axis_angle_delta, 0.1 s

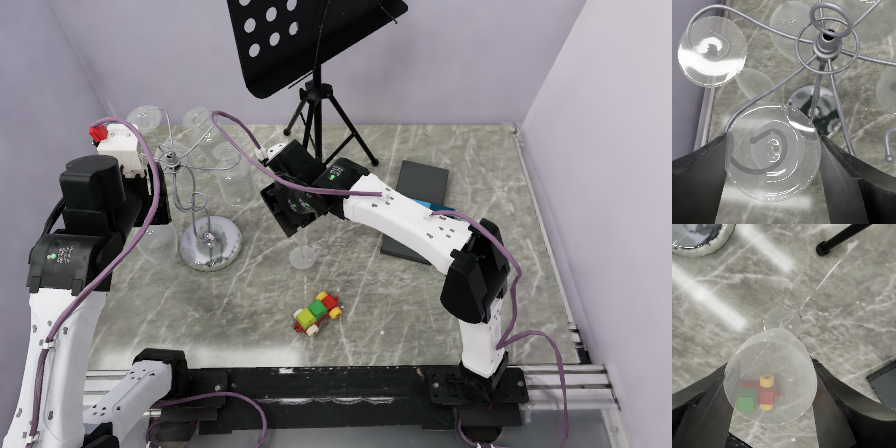R 302 66 201, 45 38 -81, 65 -76 1, 53. L 253 321 346, 87 14 -47, 9 -99 -12, 69. Camera -180 5 966, 52 -3 -85, -2 -100 2

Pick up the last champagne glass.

right position: 0.0 0.2 0.8; rotation: 0.92 0.07 -0.39 7.3; gripper: 3.4
left position: -0.1 0.0 -0.1; rotation: 0.02 0.66 0.75 0.7; gripper: 8.4
